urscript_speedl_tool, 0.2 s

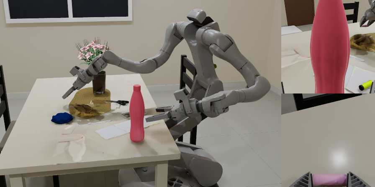R -486 744 2006, -69 70 19, 26 0 97, 48. L 60 649 1474, -86 34 39, 41 0 91, 119. Camera 811, 0 34 94, 100 0 0

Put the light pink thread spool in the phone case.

speedl(in_tool([-0.025, -0.055, -0.141, 0.37, 0.22, -0.36]), a=5) # right
rq_move(246) # right
speedl(in_tool([0.000, 0.000, 0.000, 0.00, 0.00, 0.00]), a=5) # left
rq_move(0) # left
